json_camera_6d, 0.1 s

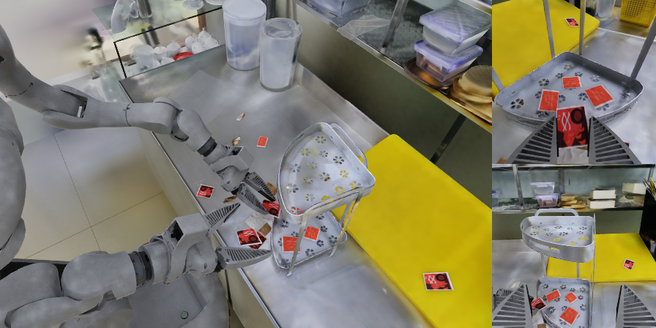R 11 141 743, 78 -14 61, 53 68 -51, 119. L 64 120 1033, 68 67 29, -44 69 -57, 42. Camera 983, 0 -63 -78
{"right": {"position": [0.011, 0.141, 0.743], "rotation": [0.341, -0.720, -0.605, 0.527, 0.679, -0.511], "gripper": 0.119}, "left": {"position": [0.064, 0.120, 1.033], "rotation": [0.584, -0.260, -0.769, -0.441, 0.694, -0.570], "gripper": 0.042}}

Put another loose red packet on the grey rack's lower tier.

{"right": {"position": [0.011, 0.141, 0.743], "rotation": [0.341, -0.720, -0.605, 0.527, 0.679, -0.511], "gripper": 0.119}, "left": {"position": [0.121, 0.142, 1.014], "rotation": [0.574, -0.259, -0.777, -0.448, 0.694, -0.563], "gripper": 0.038}}
